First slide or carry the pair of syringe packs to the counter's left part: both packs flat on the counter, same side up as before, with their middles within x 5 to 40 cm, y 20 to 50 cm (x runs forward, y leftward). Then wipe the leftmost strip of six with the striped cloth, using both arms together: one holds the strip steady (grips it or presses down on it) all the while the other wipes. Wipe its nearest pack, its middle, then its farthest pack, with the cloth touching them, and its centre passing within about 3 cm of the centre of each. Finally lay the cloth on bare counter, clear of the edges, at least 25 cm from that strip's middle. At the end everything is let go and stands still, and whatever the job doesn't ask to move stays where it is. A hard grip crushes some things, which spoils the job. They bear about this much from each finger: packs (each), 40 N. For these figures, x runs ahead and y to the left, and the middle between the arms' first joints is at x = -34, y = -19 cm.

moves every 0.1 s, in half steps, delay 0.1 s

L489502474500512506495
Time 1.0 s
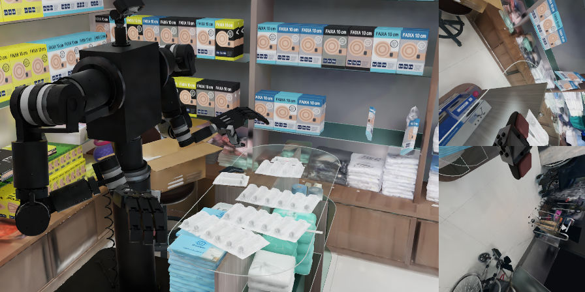C520 R449697570587535466464498407117e348693604 L532698801589536470467503406122e434694836

L476502447502524510495
L462504420504534516500
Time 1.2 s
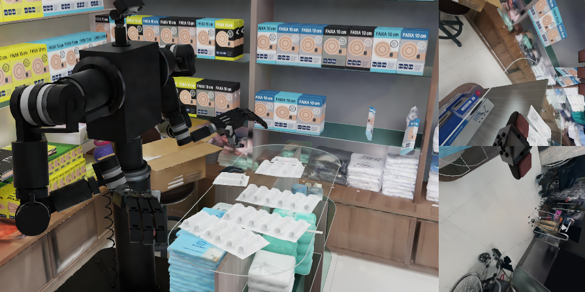C520 R449697570587535466464498407117e348693604 L530698796585538465461502408117e433693837

L452506398506544521500
L451506394508548521500
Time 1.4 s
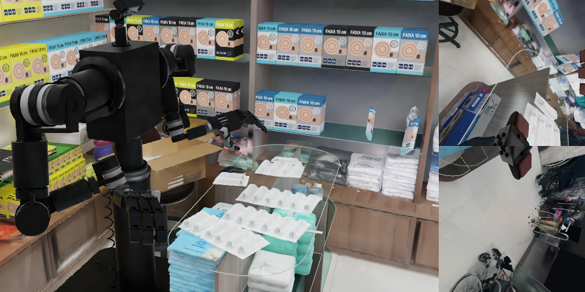C520 R449697570587535466464498407117e348693604 L526699786576545453447501415117e431693839

L452506396509548520500
L451508394511548519500e481494505
